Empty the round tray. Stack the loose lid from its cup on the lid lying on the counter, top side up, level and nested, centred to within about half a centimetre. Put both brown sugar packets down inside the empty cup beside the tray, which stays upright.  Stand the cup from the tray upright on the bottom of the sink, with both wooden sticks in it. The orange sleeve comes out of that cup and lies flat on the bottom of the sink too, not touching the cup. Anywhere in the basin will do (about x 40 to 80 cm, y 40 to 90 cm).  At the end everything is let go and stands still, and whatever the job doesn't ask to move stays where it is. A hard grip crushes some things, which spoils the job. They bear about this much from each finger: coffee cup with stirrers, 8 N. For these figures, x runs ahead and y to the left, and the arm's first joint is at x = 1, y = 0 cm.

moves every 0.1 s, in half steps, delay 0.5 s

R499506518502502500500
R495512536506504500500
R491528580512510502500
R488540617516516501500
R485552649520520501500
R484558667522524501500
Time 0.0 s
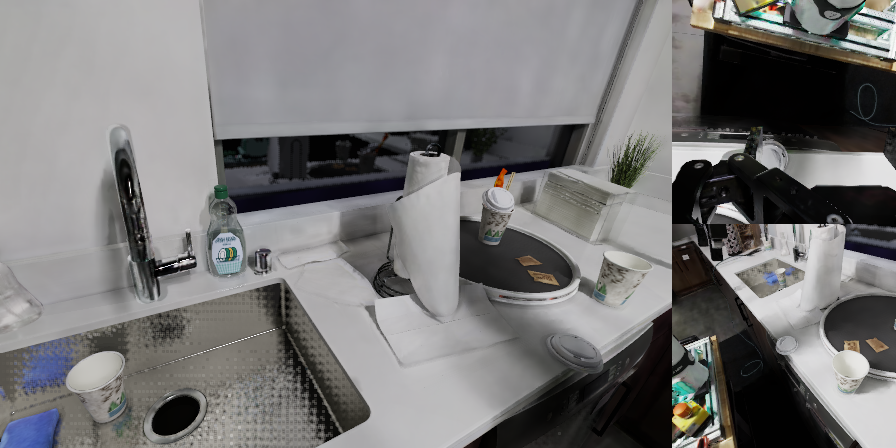C525 R638521337501595468416484448089e656462243

R481556679522526501500
R479554685522526503500
R479552687522528503500
R479552689524528503500
R481552691524528503500
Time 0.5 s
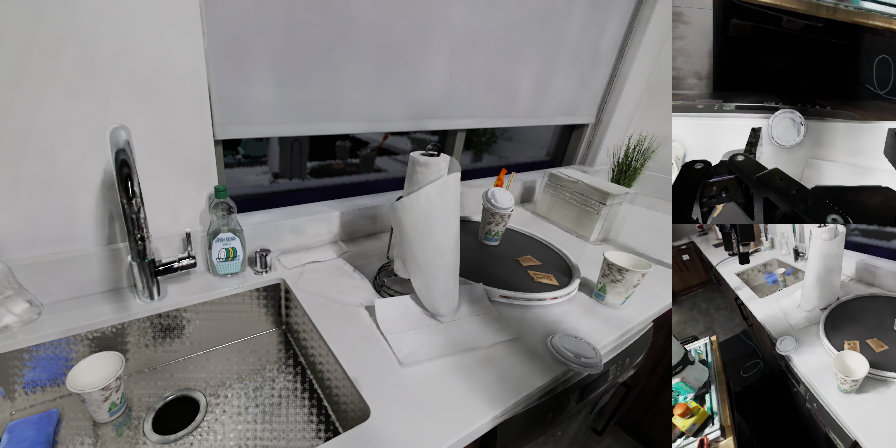C525 R637528353499598479413489451089e654460250

R481552691524526503500
R481554693524526503500
R483554693524526503500
R483556695524526503500
R483556697524528503500
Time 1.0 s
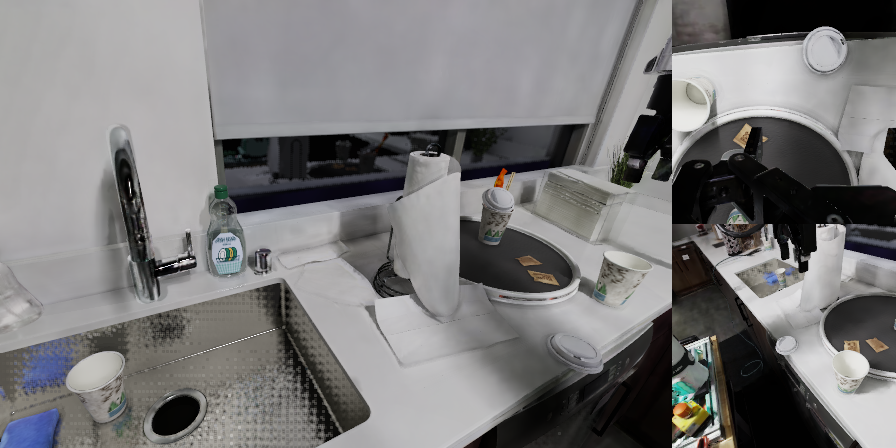C525 R633539385497600496407495463089e648457269

R485556697526528503500
R485556699526526503500
R487554693526526503500
R487552689524524503500
R488544669522522503500
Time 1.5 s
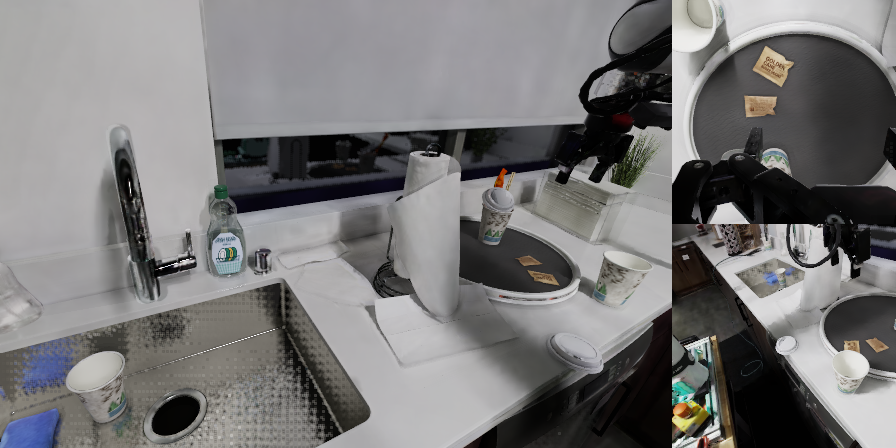C525 R629550417496599513403499475089e640460291

R490538652520520503500
R492526620516516503500
R494516596512512504500
R496504566508508504500
R500496544506506504500
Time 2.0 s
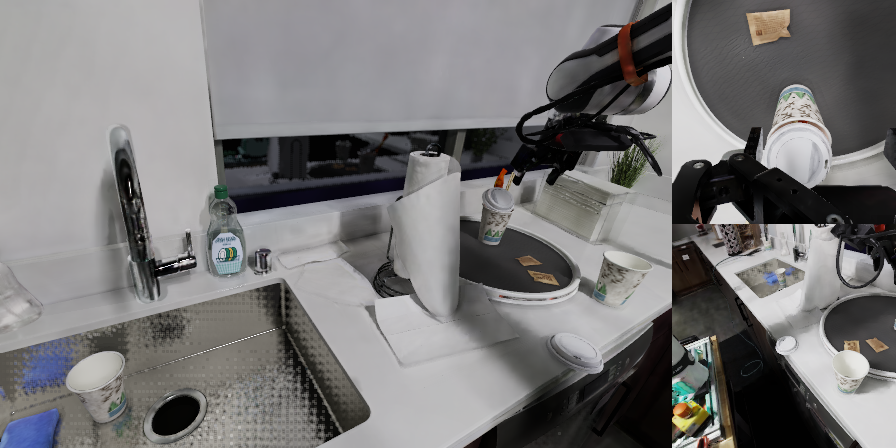C525 R626561447498596529401501489089e633470312

R501492530504504504500
R501490520504504504500
R501492516502504504500
R501494514502504504500
R500496512
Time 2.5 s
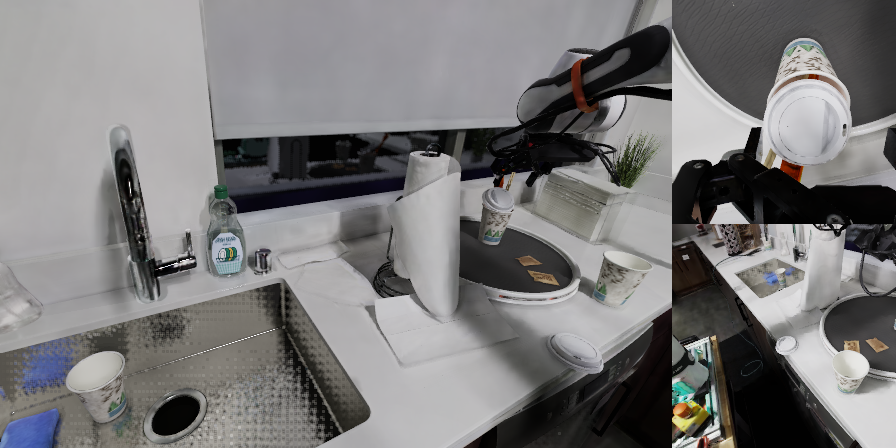C525 R625567464500593536400502496089e630480324

R500500510
R500502506
hold
hold
R498500496
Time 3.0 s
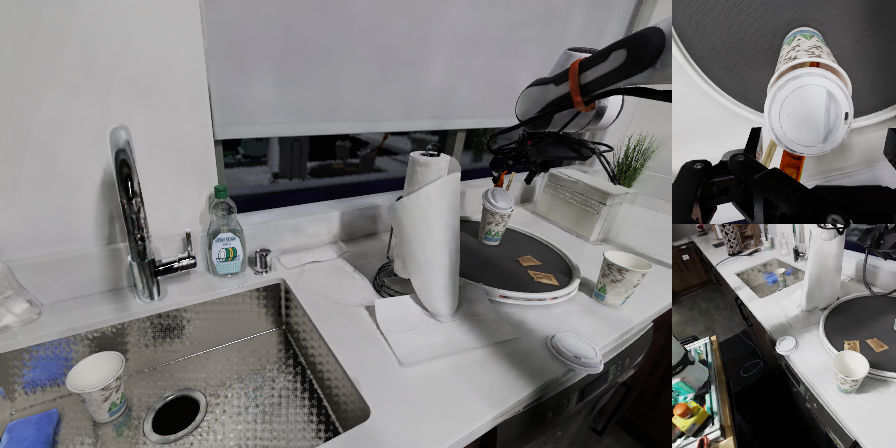C525 R625565466500593537400501497089e629481325

R498498496
R500498496
R500498496
R500498496
R500498496
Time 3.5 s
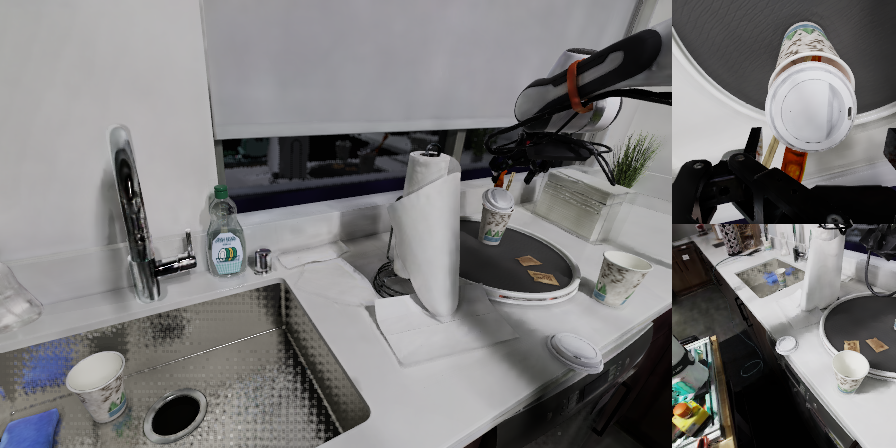C525 R625566467499593538400500498089e630483326

R500498496
R500498496
R500498496
R500498496
R500498496
R500498496
R500498496
R500498496
R502512500
R502526506
R503544514500502500500
R503562520
R503570528
R501568536504504500500
R499558540506502500500
R500548542508502500500
R499532536508502500500
R499520532508502500500
R499512528506500500500
R499508526506500500500
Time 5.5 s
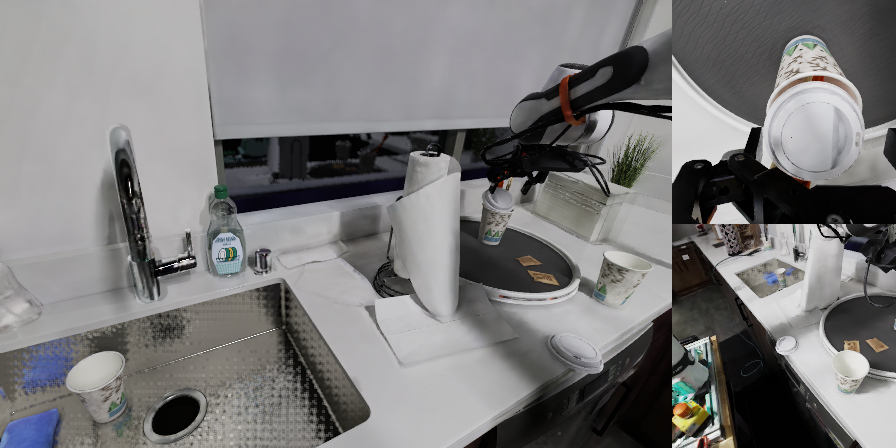C525 R625574467500594535400500499089e629486329

R499508524506500500500
R499510522
R501510518
R501508514
R500504508
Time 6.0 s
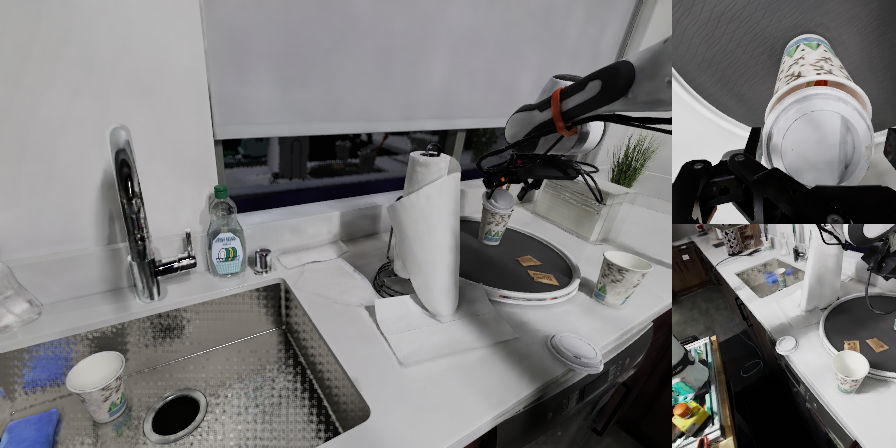C525 R625578470500593536400500500089e629489331

hold
R500496500
R500496498
R502496496
R502498496
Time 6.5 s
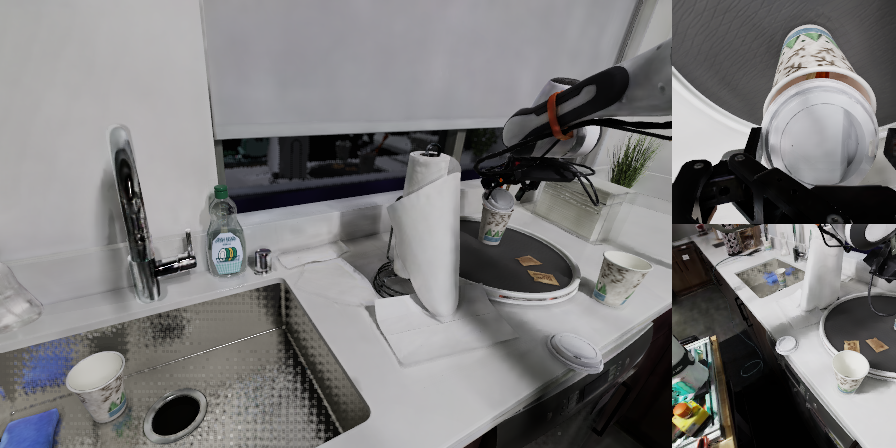C525 R625580472500593538400500500089e629490333

R502498496
R502498496
R502498496
R502498496
R502498496
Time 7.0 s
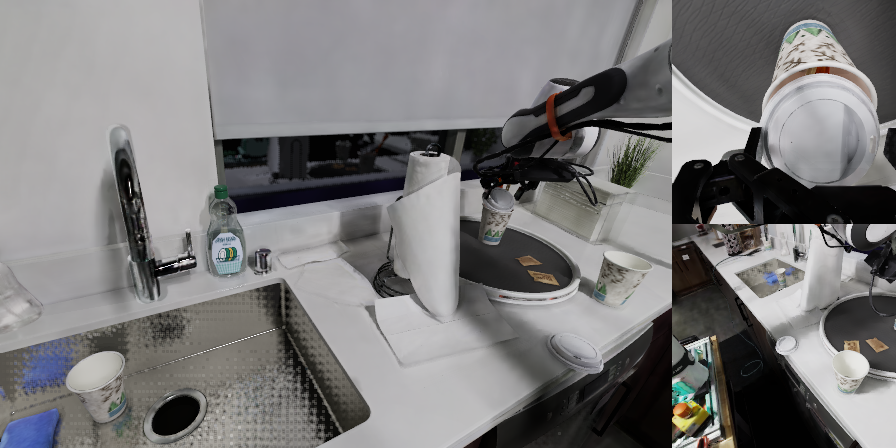C525 R625580473500592538400500500089e629491333

R500498496
R500500496
R500500496
R500500496
R500500496
R500500496
R500500496500500500478
R500500496500500500478
R500500496500500500480
R500500496500500500491
R500500496500500500491
R500500496500500500491
R500500496
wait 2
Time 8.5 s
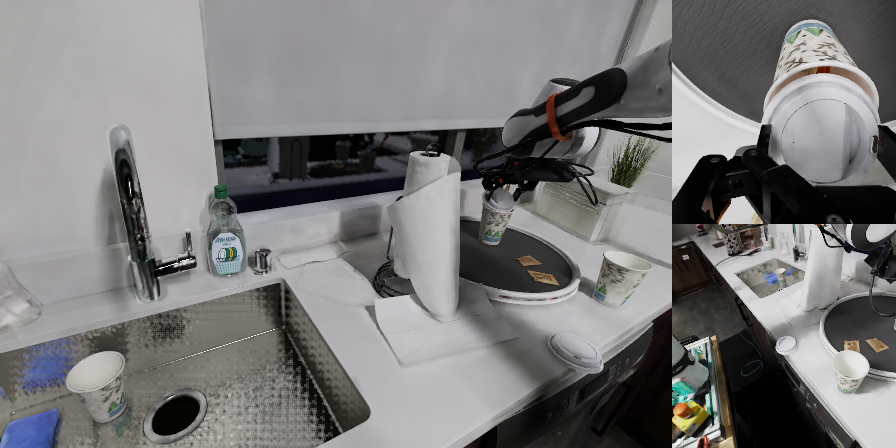C525 R625580473500592538400500500076e629491333

hold
R498484492
R497466482
R498454454496504500490
R497448428494508502490
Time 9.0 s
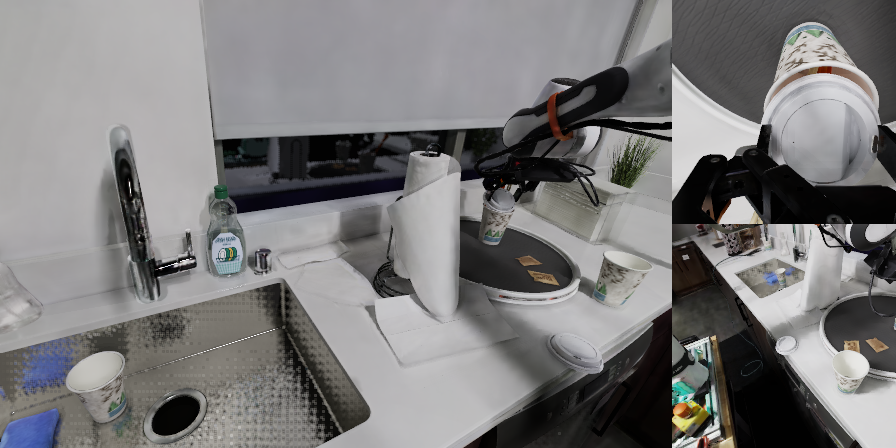C525 R626580472500592538400500500076e629490333

R498472392486516505490
R497498362478524507490
R498522332472530507490
R497534314468534507490
R499538304468536507490
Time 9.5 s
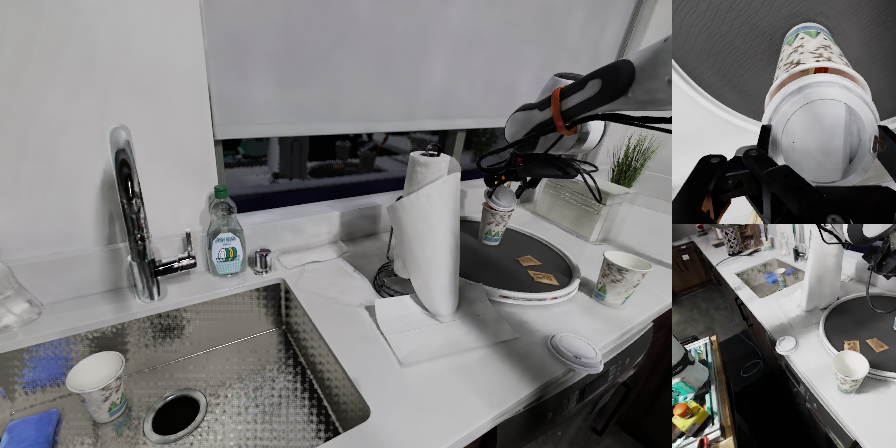C525 R625576470500592538400500500076e628487330

R499536300468538505490
R501534298468538505490
R501530300468538505490
R501528302468538505490
R503526306468538505490
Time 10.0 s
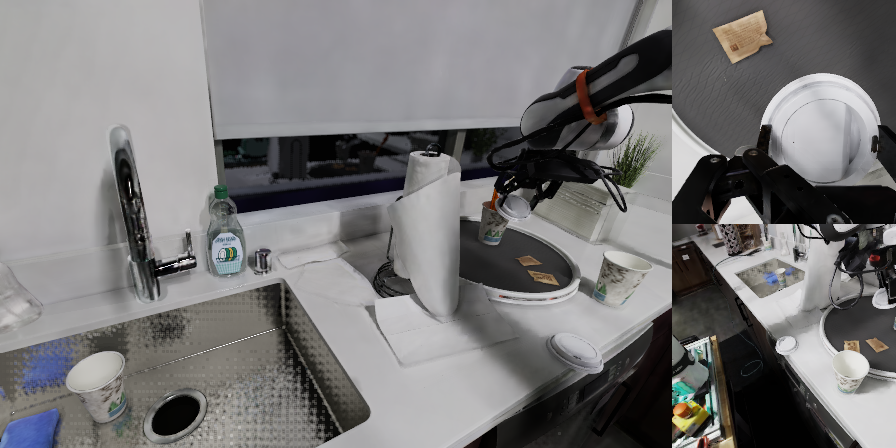C525 R624577447499596527401495514076e629475318

R503526310470538505490
R503526314470538505490
R502530324474536503490
R500532334476532503490
R499534362482526503490
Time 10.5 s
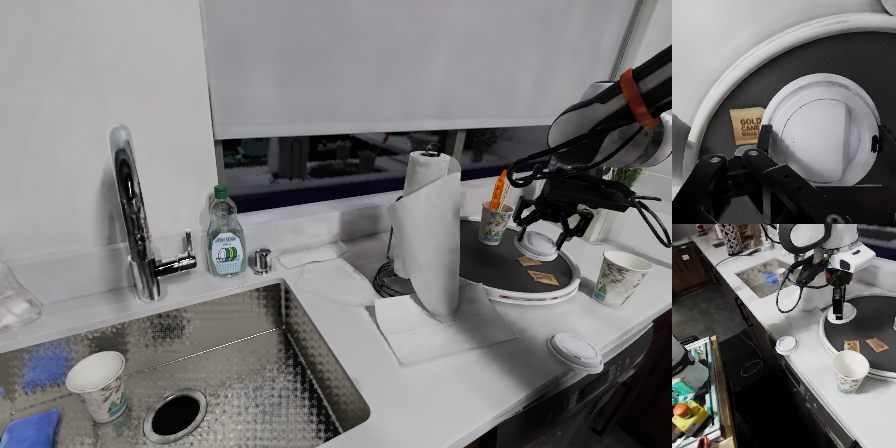C525 R622587411496600507407494536076e633465303

R498534390488520500490
R497528430496516500490
R495524460500512500490
R496512488504510500490
R494502506504508498490
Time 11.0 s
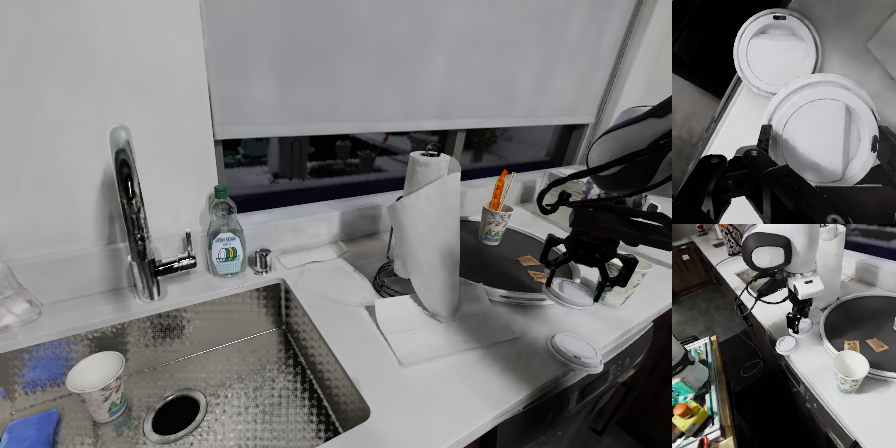C525 R622596378491599489416499554076e639460290

R495494518504508498490
R495488522504506498490
R495488524504506498490
R495488524504506498490
R497490520504506498490
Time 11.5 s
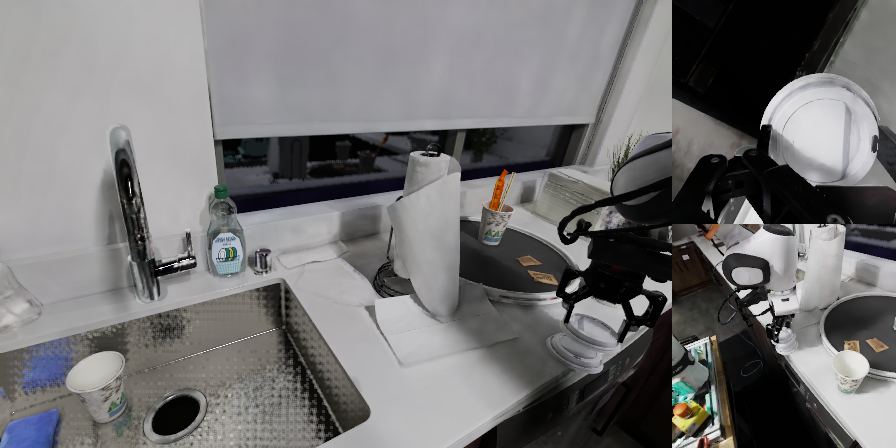C525 R622603362490598485419501558076e641459286

R499492516
R500496512
R502500506
R504502502
R506504500
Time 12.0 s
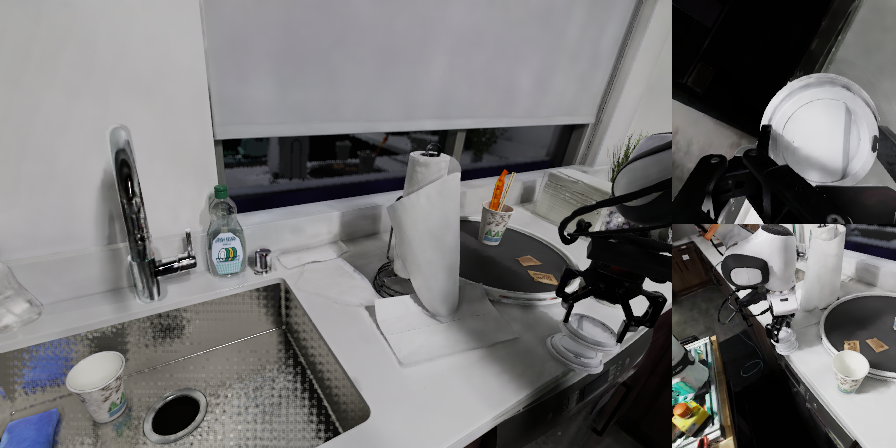C525 R621602363489598486420500560076e641458285

R506504500
R506504500
R506504500
R506504500
R506504500
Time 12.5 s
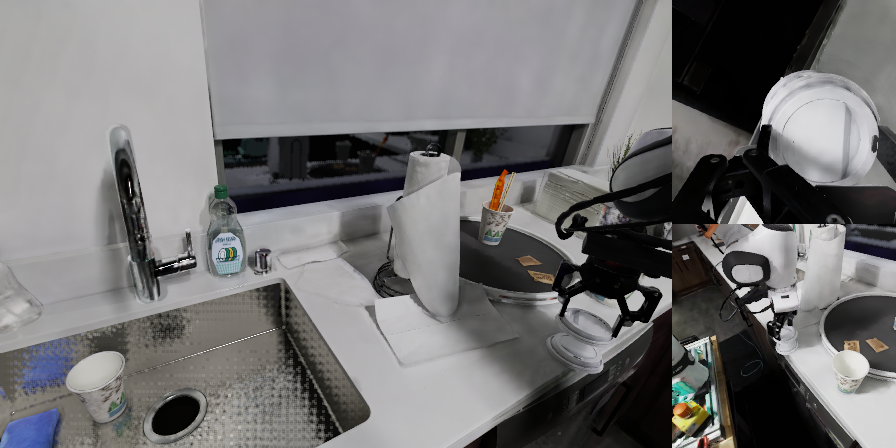C525 R621601365489599487421499561076e641458285

R506504500
R504504500
hold
hold
hold
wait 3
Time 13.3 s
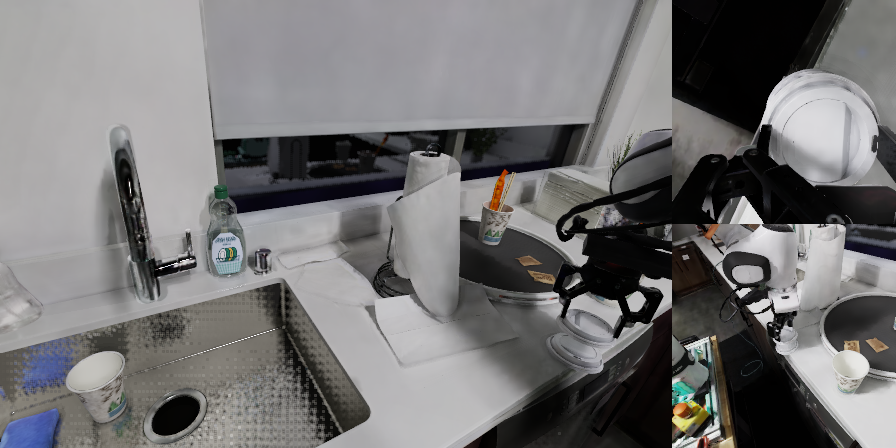C525 R621601364490599487421500561076e641459285

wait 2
R498510498
R498522494
R498534494
R496544496500500502490
R496544496
R494542496
R494536496
R492532498502498506490
R492526498502498506490
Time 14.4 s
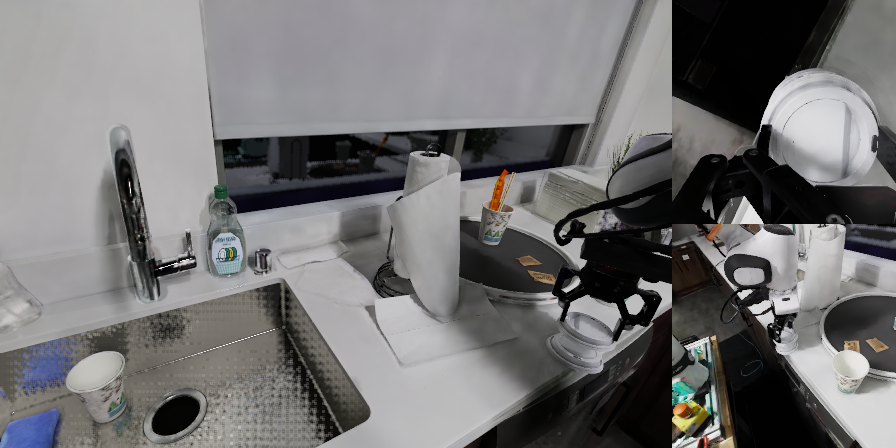C525 R622604364491599486421501561076e640459287

R492522500502498506490
R492514500502498506490
R492508500502498506490
R492504502502498506490
R492502502502498506490
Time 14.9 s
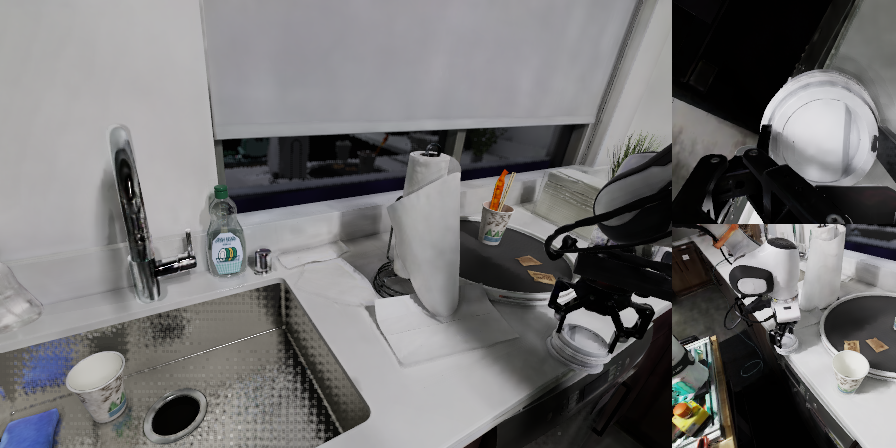C525 R622610364492599486421502562076e637461293

R492500502502498506490
R494502502
hold
hold
R498500498500500500514
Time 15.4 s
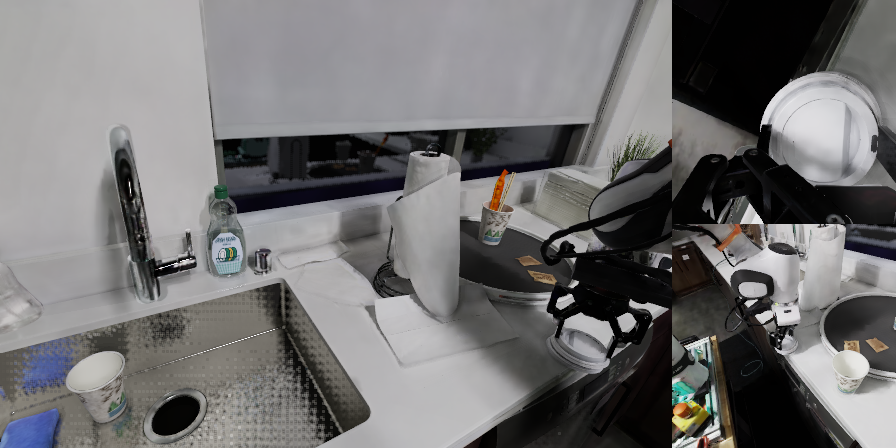C525 R622612364491599485421502562076e636461295

R498500498500500500514
R500500498500500500514
hold
hold
hold
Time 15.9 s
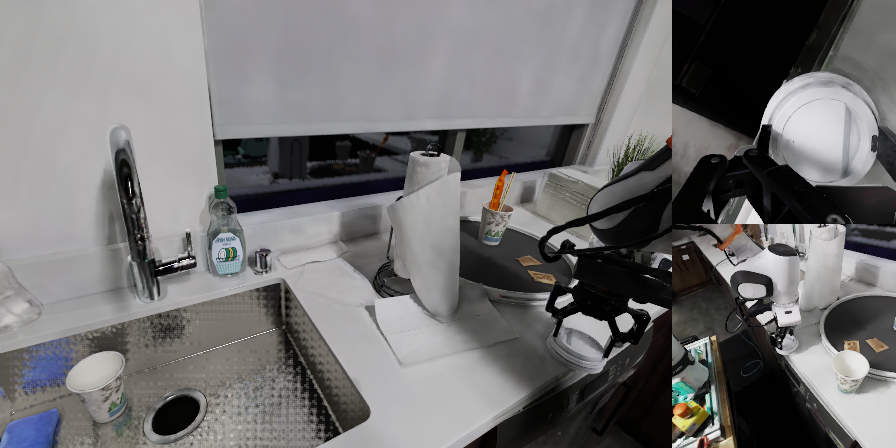C525 R621613364489598486421500561076e636461295

hold
hold
hold
hold
hold
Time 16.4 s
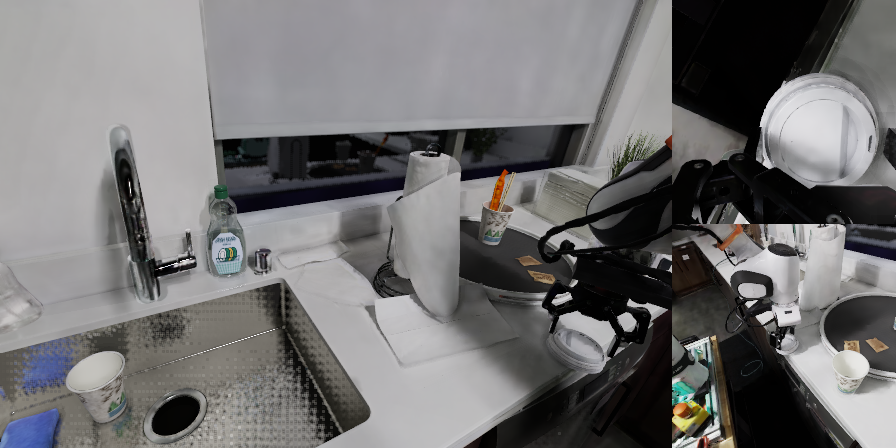C525 R621613364489598486421500561089e635461295

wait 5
R500480500
R500460500
R516440493504512496500
R531424483504524494500
R555428468504544490500
R570438455506556488500
R575450479506558488478
R570460509506556488478
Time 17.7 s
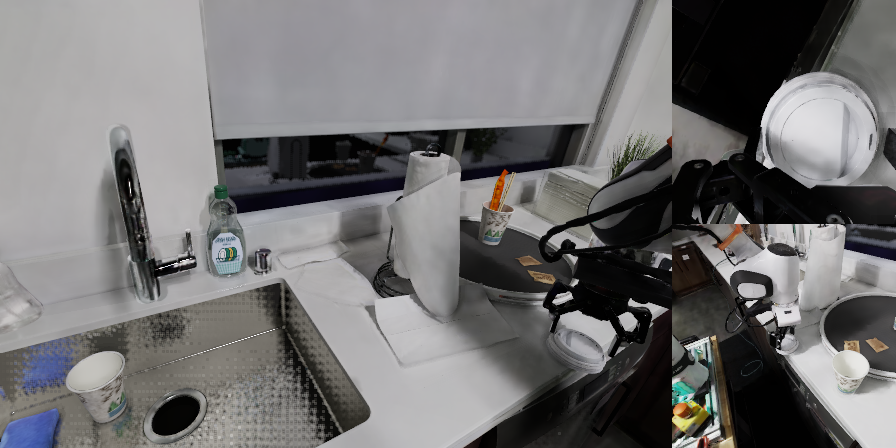C525 R621612364489598486421500561089e636461294

R559468570508548488480
R550476616506542488491
R540484659504534488500
R535494683500530488500
R527506693496524488500
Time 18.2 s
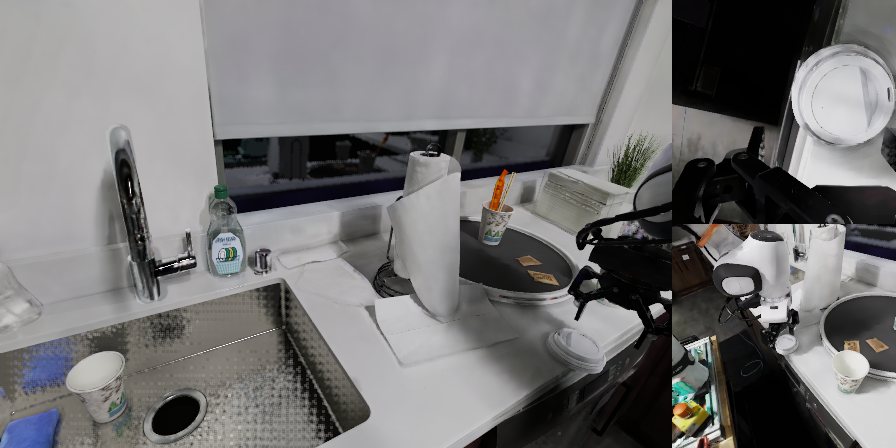C525 R630603363492599493439501579081e643458284

R519512697494522490500
R515514700492520492500
R511514700492518494500
R511514696492518494500
R509512690492518496500
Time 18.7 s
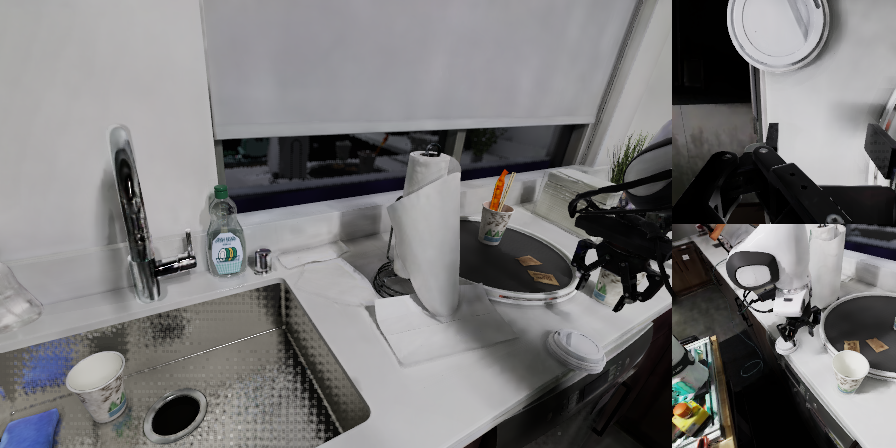C525 R637597384495600502457496590066e641460290

R506520668492516496500
R503526648492514498500
R502544610492512498500
R501558580492512500500
R502564548492510500500
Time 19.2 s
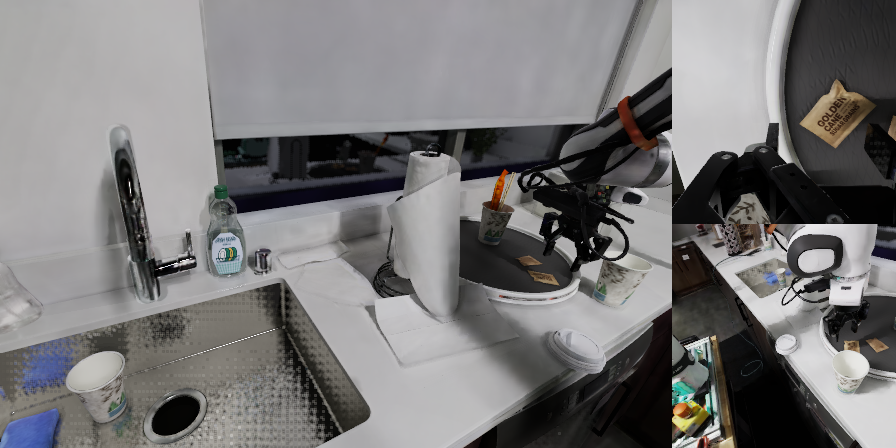C525 R639597418499600503465497594066e633471313

R501566528494508502500
R501554516494508502500
R500542512496508504500
R501524514498508504500
R501512514500506504500
